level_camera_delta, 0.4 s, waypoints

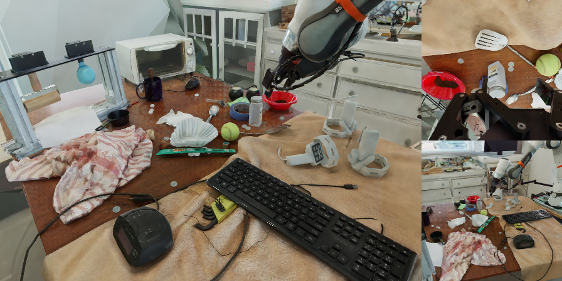R 201 338 845, -19 92 34, -85 2 -53, 75. Camera 509, -2 52 85, 100 3 0

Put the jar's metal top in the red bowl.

R487509603506504507499
